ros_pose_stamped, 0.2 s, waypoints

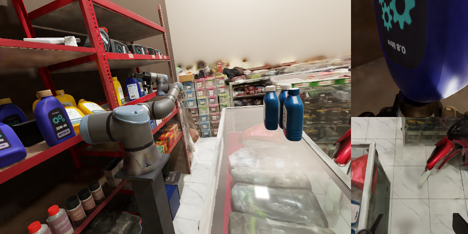R 381 -453 255, 47 -2 -88, 1 -100 2, 88. L 617 790 206, -75 61 26, -63 -78 1, 44. Camera -464 40 178, 89 36 -27, 32 -93 -16
right_pose: {position: {x: 0.3806, y: -0.4530, z: 0.2549}, orientation: {x: 0.970, y: 0.005, z: 0.243, w: 0.009}}
right_gripper: {position: 0.0876}
left_pose: {position: {x: 0.6172, y: 0.7900, z: 0.2055}, orientation: {x: -0.571, y: 0.204, z: 0.750, w: 0.262}}
left_gripper: {position: 0.0437}

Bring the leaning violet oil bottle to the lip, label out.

left_pose: {position: {x: 0.6172, y: 0.7900, z: 0.2176}, orientation: {x: -0.571, y: 0.205, z: 0.750, w: 0.264}}
left_gripper: {position: 0.0040}
